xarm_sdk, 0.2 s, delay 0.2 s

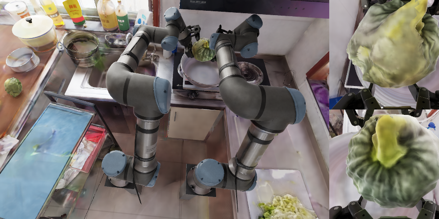R 692 -250 287, 21 42 -88, 98 -8 19, 88. L 700 -124 291, 20 -45 -87, -98 -8 -18, 68. Camera -188 -9 1055, 51 2 -86, 8 -100 2
right.set_servo_cartesian([692.0, -250.0, 286.9, 168.0, -25.4, 90.3])
right.set_gripper_position(850)
left.set_servo_cartesian([700.5, -124.4, 291.5, -168.1, -27.2, -91.1])
left.set_gripper_position(664)

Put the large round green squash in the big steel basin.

right.set_servo_cartesian([691.3, -262.7, 287.8, 168.0, -25.9, 90.8])
left.set_servo_cartesian([699.5, -148.4, 294.9, -167.6, -27.6, -91.8])
left.set_gripper_position(666)
